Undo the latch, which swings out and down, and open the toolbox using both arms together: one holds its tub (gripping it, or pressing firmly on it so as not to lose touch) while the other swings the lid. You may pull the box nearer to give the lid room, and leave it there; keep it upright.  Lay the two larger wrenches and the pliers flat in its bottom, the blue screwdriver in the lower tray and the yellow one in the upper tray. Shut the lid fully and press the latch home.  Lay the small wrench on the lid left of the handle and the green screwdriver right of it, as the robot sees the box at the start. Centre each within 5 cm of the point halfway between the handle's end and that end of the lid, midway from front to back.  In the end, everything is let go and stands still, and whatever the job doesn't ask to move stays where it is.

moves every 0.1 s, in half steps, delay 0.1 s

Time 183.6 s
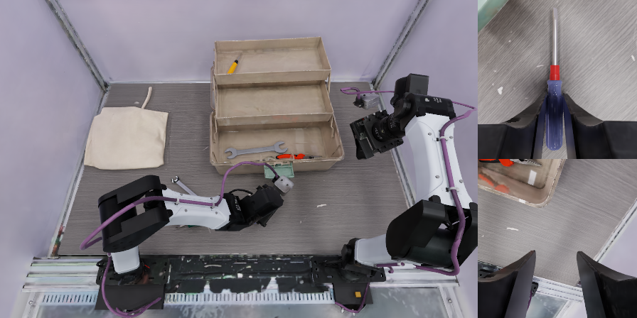C561 R585674351488592537592496540055 L518718325547575546568503426022

L528388441440592496490
L520370465438590482490
L511348493443582466490
L505336504446576455490
L496332548470552454490
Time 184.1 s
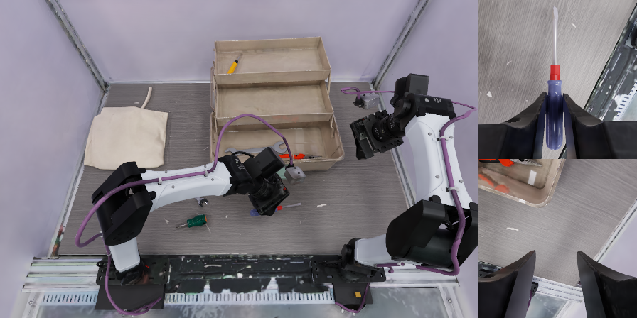C561 R585674351488592537592496540055 L520702320556583494532472410022

L490332588492528455490
L479350641525494468490
L475364678546470480490
L472382696557454489490
L468392711562444495490
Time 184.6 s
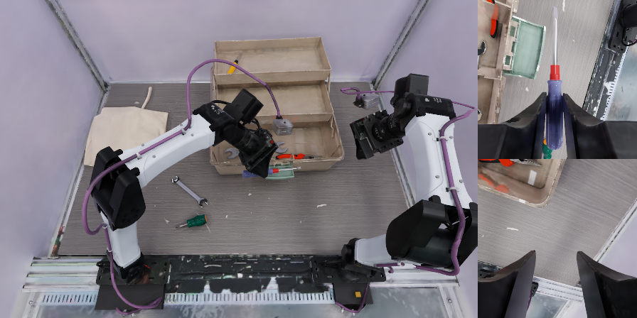C561 R585674351488592537592496540055 L515679343567573492527466410022

L469406709555448492490
L473410707548456487490
L482424686534474479490
L491432665526492470490
L495442633520504468490
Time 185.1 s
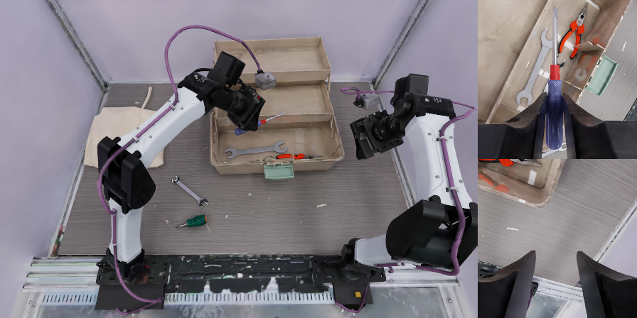C561 R585674351488592537592496540055 L508672378565572525551484416022

L497448604517514468490
L503450578519518469490
L505446562521520470490
L508450552522520472490
L509450550525520471490
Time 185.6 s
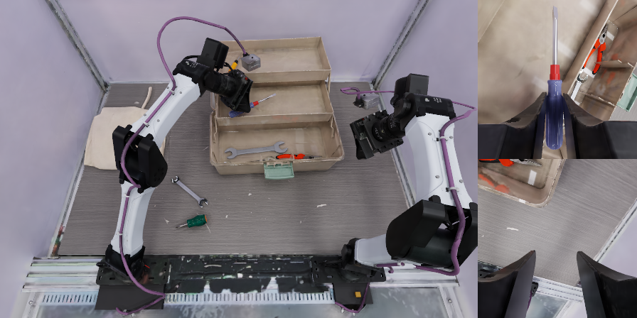C561 R585674351488592537592496540055 L504676396572565524550477416022

L510458546528514476490
L514460544532510479490
L518472542532506485490
L521480534529506485490
L521474532529506485490
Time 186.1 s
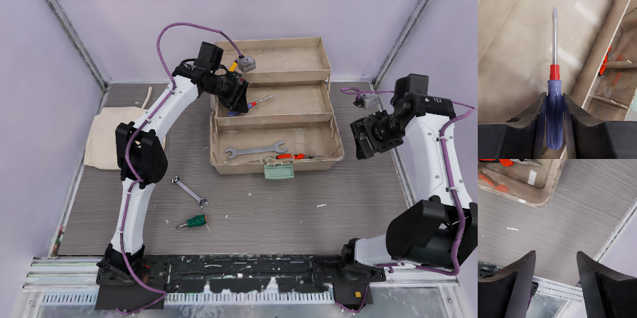C561 R585674351488592537592496540055 L503682400575562522546474415022

L519470530529506485490
L519464530532506485490
L519462530532506485490
L511466521526506490490
L506468515518504494490
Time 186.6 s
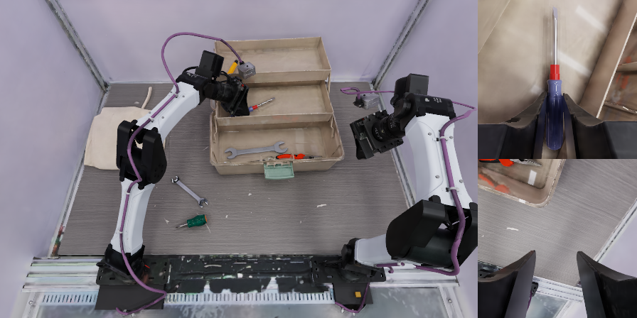C561 R585674351488592537592496540055 L504688401577559523545476414022

L506468512516504495490
L506468512516504495490
L506468512516504495490
L505468514516504495490
L505468514516504495490
L505468514516504495490
L506470512516502495490
L504470511514502495490
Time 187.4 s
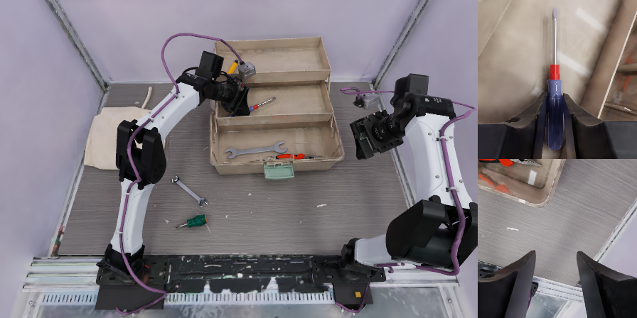C561 R585674351488592537592496540055 L504687402578558524544477413022

L504470508511500496490
L501472508508500496490
L502472504505498496490
L500474503
L502476501
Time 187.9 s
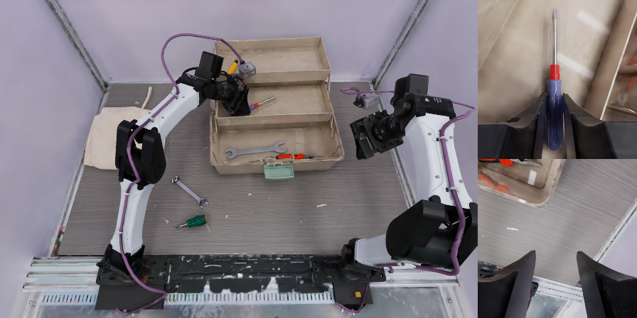C561 R585674351488592537592496540055 L505687403579556525542481412022

L500478500
L500482500
L499486502
L499494502
hold
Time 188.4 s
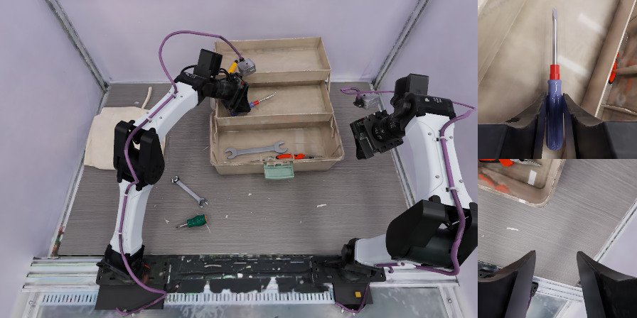C561 R585674351488592537592496540055 L505684403579555526542482411022

hold
hold
hold
hold
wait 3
R458498502505512509460 L502502501500500500518
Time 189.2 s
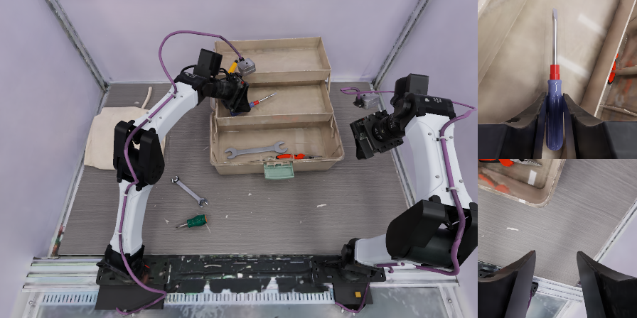C561 R585674351488592537592496540055 L505684403579555527543481412022

R416496503512524520460 L502504501500502500518
R363490500525532530460 L502504501500502500517
R326472502539536535483 L500506503
R312458504551536539488 L496492489495502504500
R313452509554538545500 L492478478488502506500
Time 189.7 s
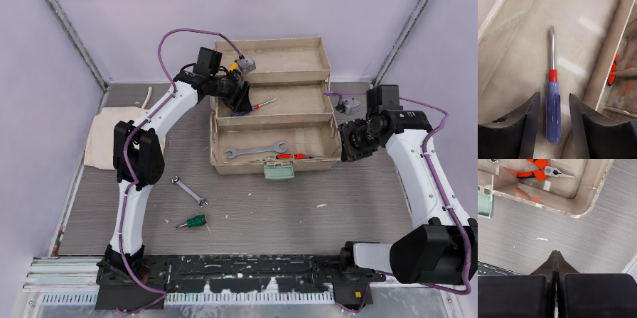C561 R565676348481588543594505532000 L505682404579554528543482411039

R315456516554540552500 L492452468484504505500
R316456522552544561500 L491438460480506502500
R317458530548548565500 L475448468478476516507
R319458534546552571500 L457472474471444531507
R329464534540554572500 L446484488477426533506
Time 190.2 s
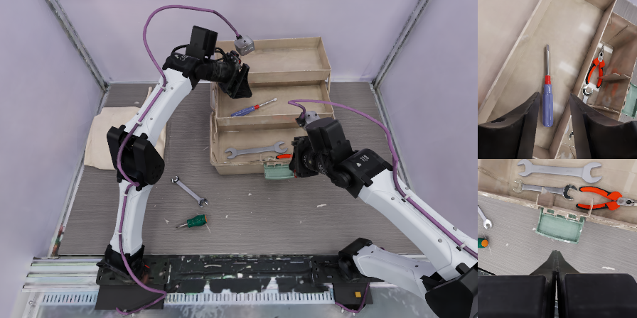C561 R528676342465570562594523527000 L503663403578553532546484413043

R340476530534552570500 L447460497492422529500
R361490526526548564500 L445440513514428521500
R377496521525544560500 L435416528531430516500
R398500524524538554500 L418404560547422508500
R409506526522534550500 L407402590559412503500
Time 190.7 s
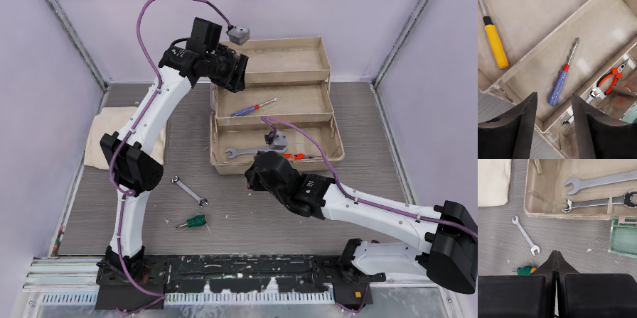C561 R499683340461553575588545514000 L494655404552562559578493438046

R435512531517522536500 L406430604558402494500
R454518533515514527500 L408456611555396487500
R476512534511508519500 L418494606548400481500
R486510537510506513500 L427516598543408478500
R491508538510504510500 L458548584529438482500
